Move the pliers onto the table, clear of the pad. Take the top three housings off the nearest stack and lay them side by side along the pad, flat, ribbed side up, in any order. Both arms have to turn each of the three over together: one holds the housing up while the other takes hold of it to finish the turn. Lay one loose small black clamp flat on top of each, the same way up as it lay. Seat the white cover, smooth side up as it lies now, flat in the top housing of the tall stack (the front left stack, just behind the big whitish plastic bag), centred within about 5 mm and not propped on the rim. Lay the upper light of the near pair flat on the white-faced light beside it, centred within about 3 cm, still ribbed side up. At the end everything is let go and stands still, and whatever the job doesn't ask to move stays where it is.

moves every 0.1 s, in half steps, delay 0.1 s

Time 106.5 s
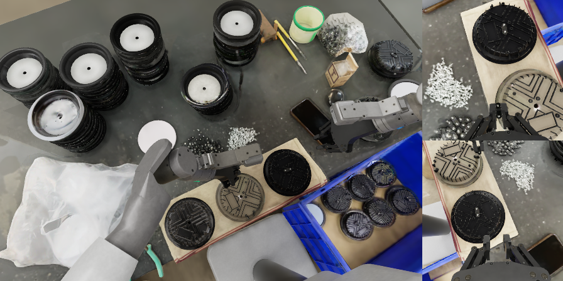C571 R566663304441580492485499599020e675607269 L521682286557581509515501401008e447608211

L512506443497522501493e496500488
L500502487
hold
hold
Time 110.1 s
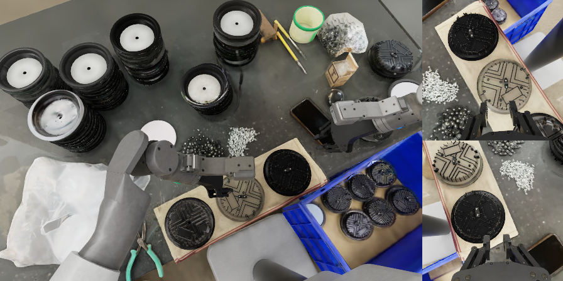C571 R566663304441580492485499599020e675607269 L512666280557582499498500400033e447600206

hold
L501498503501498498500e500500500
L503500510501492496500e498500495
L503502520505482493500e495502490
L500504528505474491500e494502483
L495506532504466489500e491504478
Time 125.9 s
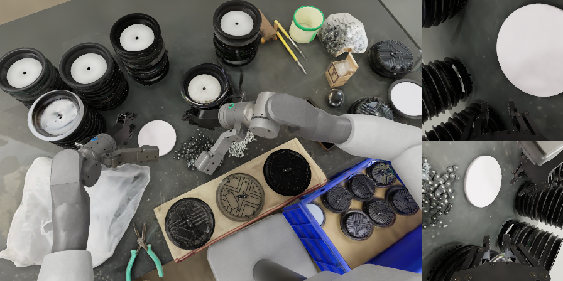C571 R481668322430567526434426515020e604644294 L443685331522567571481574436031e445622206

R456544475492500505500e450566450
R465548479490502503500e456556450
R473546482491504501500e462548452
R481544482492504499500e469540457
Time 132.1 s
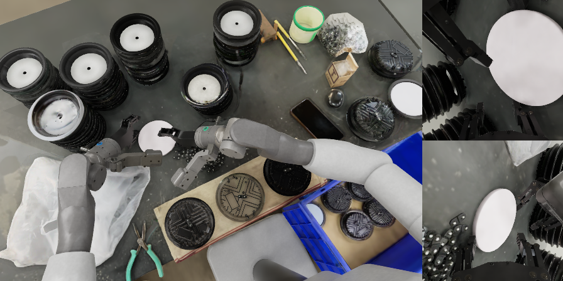C571 R466688316429567523437425522061e592654285 L444690329522567571481574436043e444624205

R496500505 L510498497
R498500506 L511498498
L511500500
L513500500
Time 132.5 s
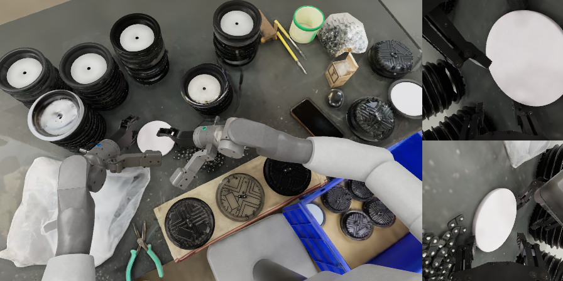C571 R466688316429567523437426521062e591652286 L443689329521567571481574436043e444623204

L513500500
L513500500
L513500500
L513500500
L513500500
R499498502 L513498498
L513498498
R497492501 L513492498
R497486501 L513488500
R497462501 L513464500
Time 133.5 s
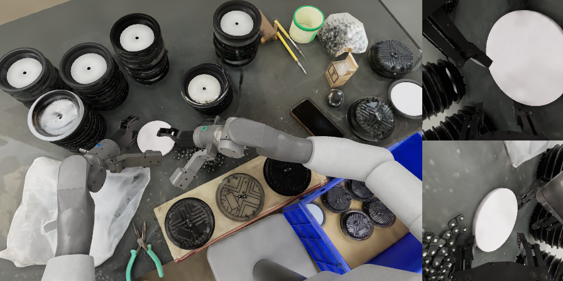C571 R466688316430567523436426521062e591652286 L444689329521567571481574436044e444623204

R496438501e498464518 L511444500
R492408504e494452523 L508418503
R495398507 L510408502
R494392504 L509400503
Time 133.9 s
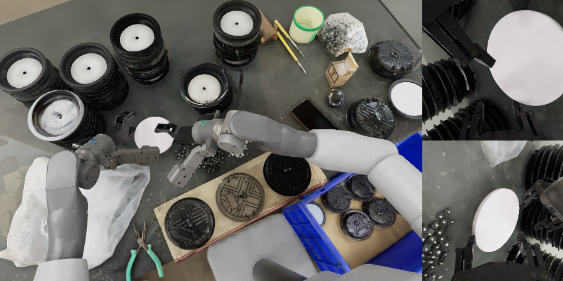C571 R466677316431568522435427522062e591646289 L444677328521568571481574435044e443619202

R495390502 L509400503
R502422507 L518432509
R511456510 L527466512
R520480516e524476517 L536488513
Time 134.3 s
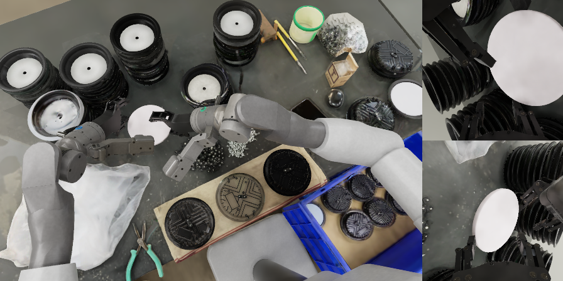C571 R467662317430568523436426522062e590639292 L445662329521567571481574436044e443615202

R514480514e522474516 L530488511
R517484517 L532492512
R520488516 L535496515
R524492517 L539496516
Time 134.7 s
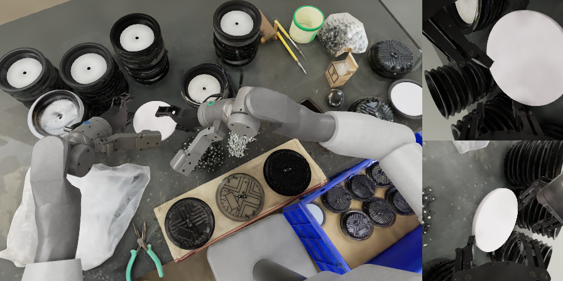C571 R471660319430568523436426522062e594637294 L449661332521567571481574436044e444614204

R516492510 L530496511
R516496510 L531498509
R519496511 L536498513
R524496515e524490509 L539498516
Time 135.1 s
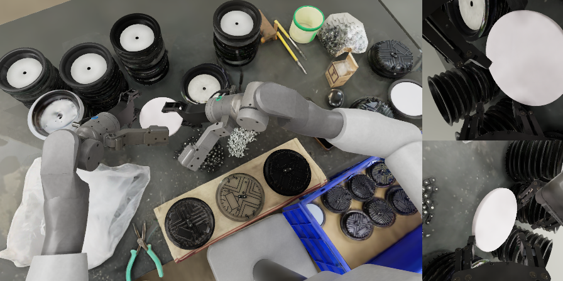C571 R475660322430567523436426521063e598637295 L453661334521567571481574436044e445614206

R516496510e518488509 L530498511
R514492514 L530498511
R516490514 L534498512
R524490517 L538498514
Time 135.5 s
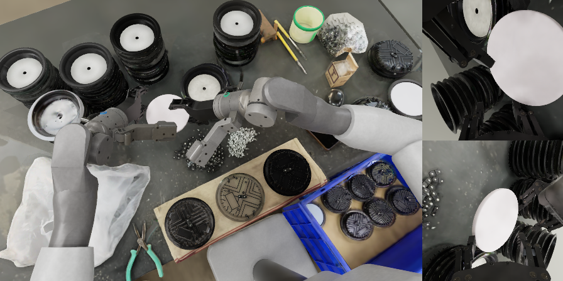C571 R479660324430568523436426522063e602636296 L457661337521567571481574436044e446614208

R515490512 L530498511
R516492510 L530498511
R519494511 L534498512
R522496515 L539498514
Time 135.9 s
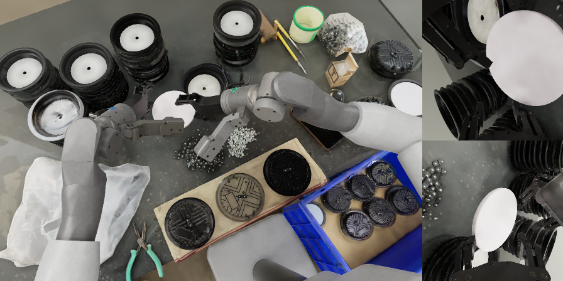C571 R483660327430567523436426521063e606636297 L461661339521567571481574436044e447613211

R516496510 L530498511
R516496510 L530498511
R519494513 L534498512
R522496515 L538498514
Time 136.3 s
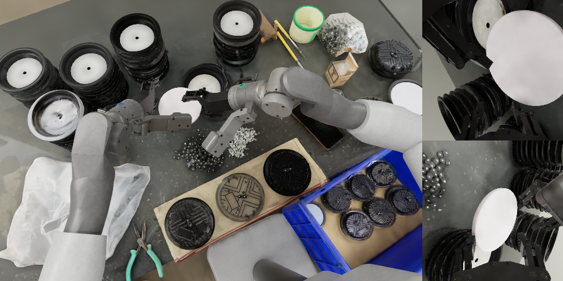C571 R488660329430567523436426521063e610636298 L465660342521567571481574436044e448613213

R516496510 L531498509
R516496510e518490504 L530500511
R519494513e520488503 L533500514
R523492519 L537498516
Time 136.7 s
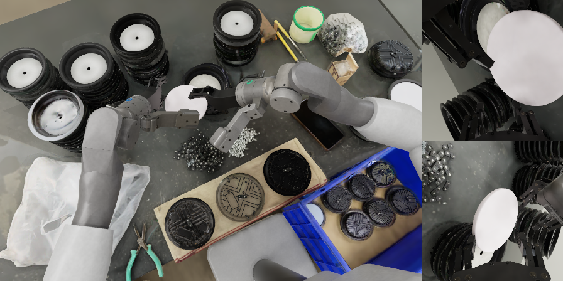C571 R492660332430568523436426522063e613636298 L469661344521567571481574436044e449613216

R513490511 L528496510
R514490509 L528498510
R517490512 L531498514
R522490516 L537498516
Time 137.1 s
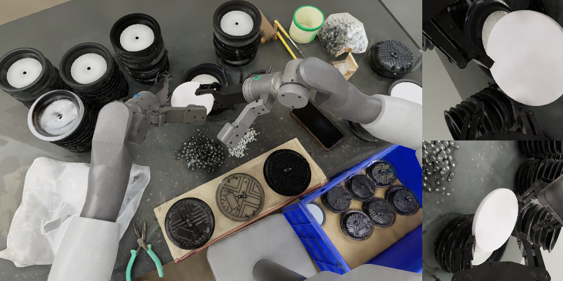C571 R496660334430568523436426521063e617635298 L474661347521567571481574436044e451613219

R514492509 L528498510
R503498503 L518502502
R498502499 L511506498
R496504499 L511508498
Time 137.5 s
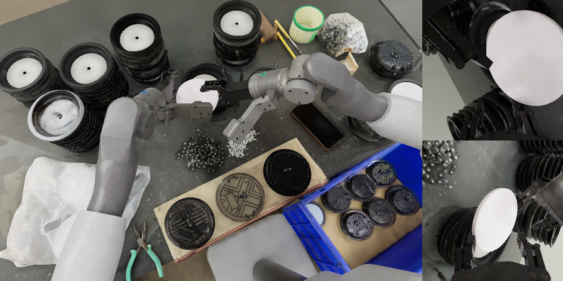C571 R499660336430568523436426521063e619635298 L476661349521567571481574436044e452613221

R496506499 L511510498
R496504499 L511508498
L511504498
R503498497 L506502500
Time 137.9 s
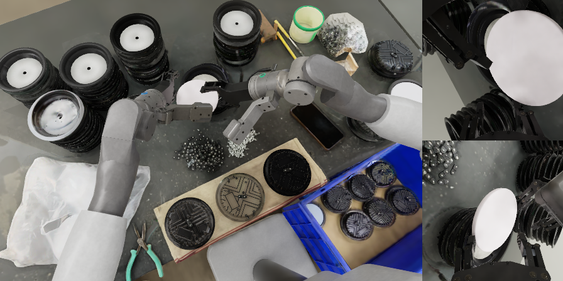C571 R499661336430567523436426522063e620636298 L476662349521567571481574436044e452614221

R508498495 L501502503
R513498494 L492498504
R517496495 L485496505
R533454497 L483454505
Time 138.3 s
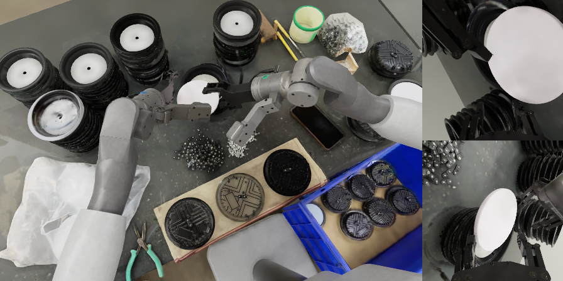C571 R500661335429567523436426521063e622635298 L476662349522567571480574436044e452613221

R549414499 L483414505
R549380507 L484382509
R542376507 L486380508
R522420504e513454505 L493424506
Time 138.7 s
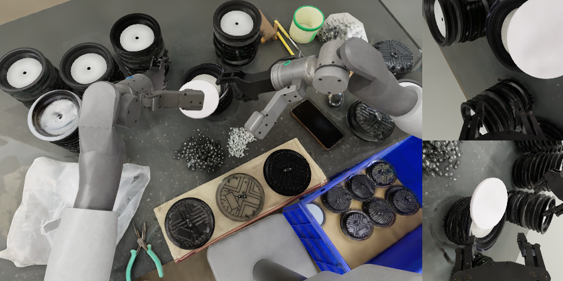C571 R510646335430568522436427522063e627631298 L472647350522568570481574435044e453609222

R505466504e508474503 L497470503
R501496503
R500496500
R500494500
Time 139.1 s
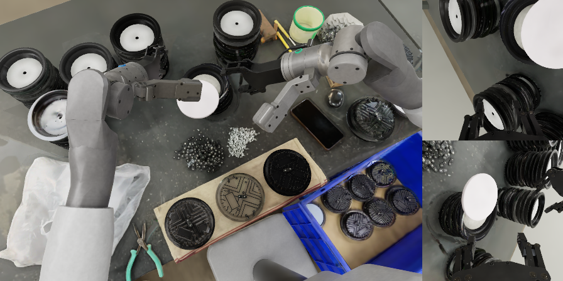C571 R511639335429567523436426521063e628626299 L472640351522567571480575436044e454606223

R499494502
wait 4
L500504500e497502497
L501512498505500498500e491512490
L503526497512502496500e480524478
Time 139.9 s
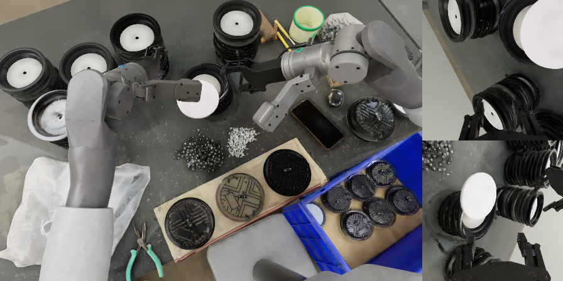C571 R511638335429567523436426521063e628626299 L472640351522566572481575437044e454607222

L503538492517502494500e474536467
L505542487520502492500e471544457
L510542478523502489500e468548448
L516538468528502489500e469550438
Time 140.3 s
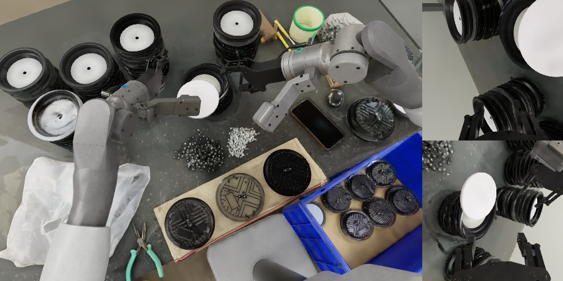C571 R511638335429567523436426521063e628626299 L472646349526554580484584448044e449613215

L521532454529502489500e470548430
L527520444530504488500e476544425
L532508435530504488500e481538423
L534498431530504488500e485530424
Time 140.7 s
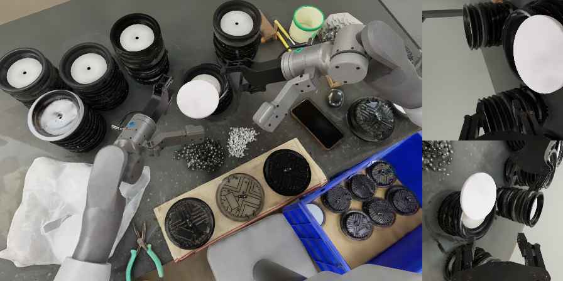C571 R511638335429567523436426521063e628626299 L477650340531532589490595470044e443622201

L536490430529504489500e490524428
L531484433527502491500e494518436
L529482438522504491500e498510446
L523486453515504495500e500506460
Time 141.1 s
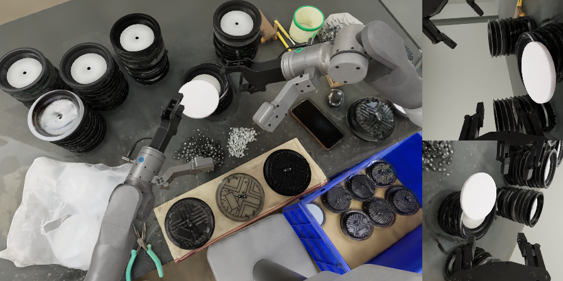C571 R511638335429567523436426521063e628626299 L483646326535510593497600491044e441627187

L515492471510502497500e500504477
L506494489e499502491
hold
hold
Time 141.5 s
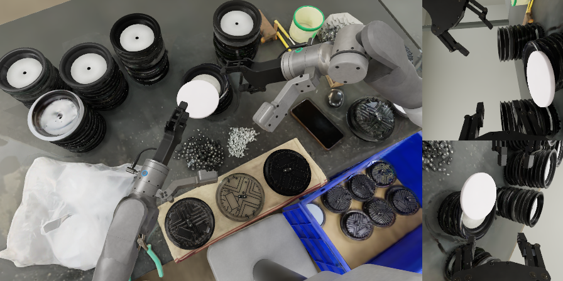C571 R511638335429567523436426521063e628626299 L485645321537503593499600497044e441628183

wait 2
L497532503e502510507
L493608508500498500500e506536524
L499674502e511560534
L507662492494500498500e512554526
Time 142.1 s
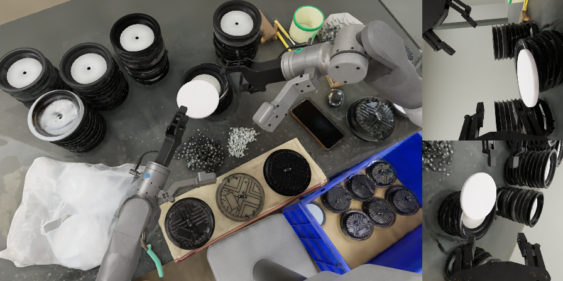C571 R511638335429567523436426521063e628626299 L485657322536501593498600499044e442631185

L507582494e507528511
L503520499
hold
hold
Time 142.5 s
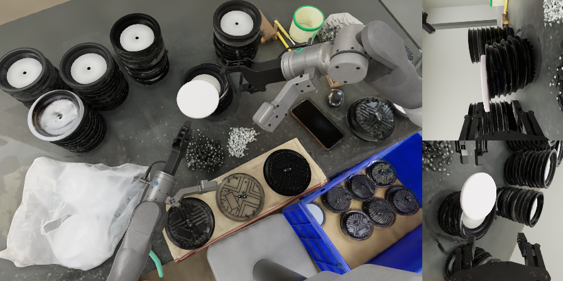C571 R511638335429567523436426521063e628626299 L485673321536503593499600497044e443637188

hold
L506488517500500500508
L514478533500500500508
L514472537500500500505
L510474536
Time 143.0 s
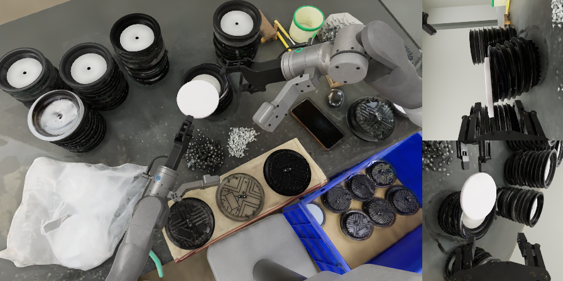C571 R511638335429567523436426521063e628626299 L487670325536504593499600496051e443638190

L505484521
L502492507
hold
hold
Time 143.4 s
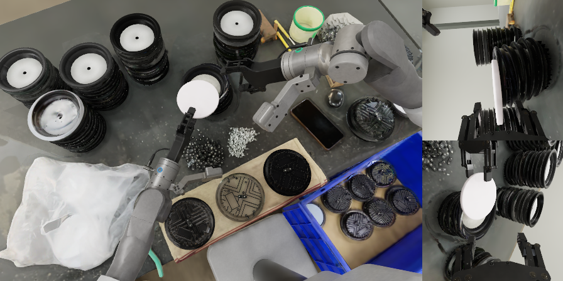C571 R511639335429567523436426521063e628626299 L488667328536504593499600497051e444638193

L499500502500500500460
L499500502500500500460
L499500502500500500462
L500500500500500500481
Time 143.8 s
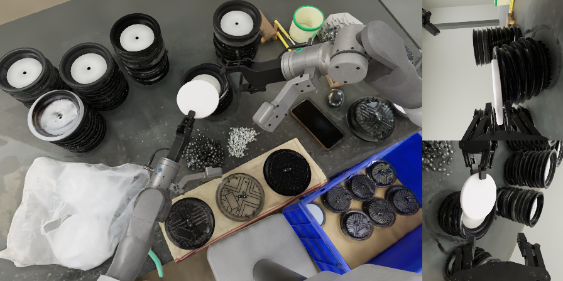C571 R511639335429567523436426521063e628626299 L488667328536504593499600497014e444638193

L500500500500500500491
L500500500500500500491
L500500500500500500491
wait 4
L500456500
L500410500
L462396488499490502491
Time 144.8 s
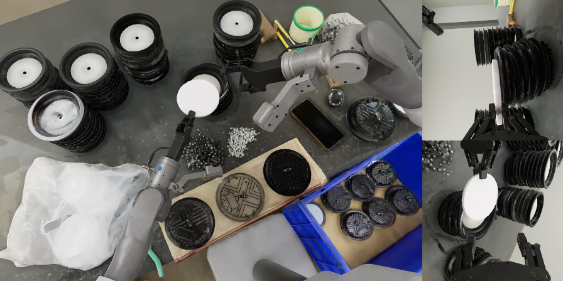C571 R511639335429567523436426521063e628626299 L489663328536505593499600495010e443636192

L425414477495480502491
L408424471492476504491
L413420470495476502491
L413420470495474502491
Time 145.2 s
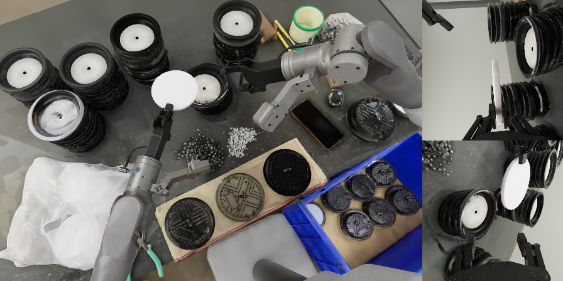C571 R511639335429567523436426521063e628626299 L474646324523510597499599490010e441628182

L415422471492476504491
L415420471492476504491
L410418472495474502491
L451448482499486502491
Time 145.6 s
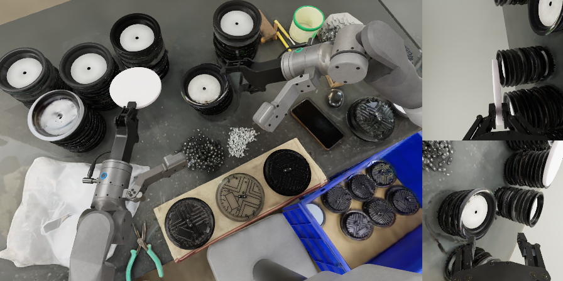C571 R511639335429567523436426521063e628626299 L456632318504518598500598482010e441623173

L487478495
hold
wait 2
L480504501497498501491e499502502
L431512509495492502491e500512506
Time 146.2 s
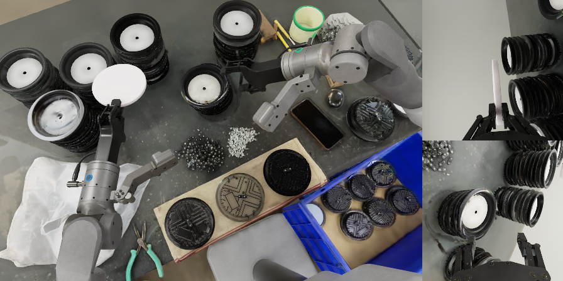C571 R511639335429567523436426521063e628626299 L451627317500518598500598482010e442622172

L368524511490484503491e499524515
L323544499485476499491e501532515
L311560482482474496491e502536513
L334568469483476494491e503534510
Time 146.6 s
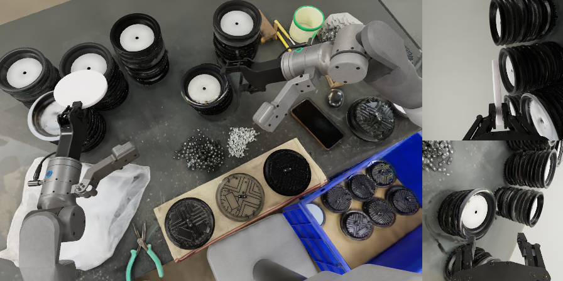C571 R511639335429567523436426521063e628626299 L424633318489526596501597474010e442626174

L389552472489482494491e502524505
L454526485495494496491e502512501
L492506497
hold
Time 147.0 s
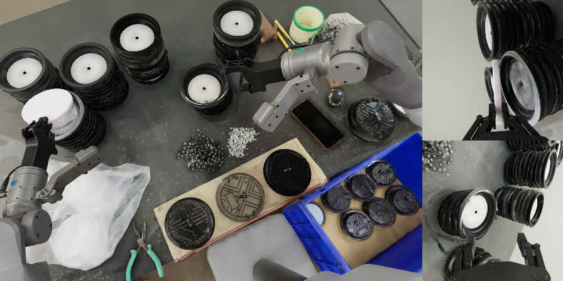C571 R511639335429567523436426521063e628626299 L405642313481533593507594468009e442630175

hold
hold
L501504498
L501506498
L501506496
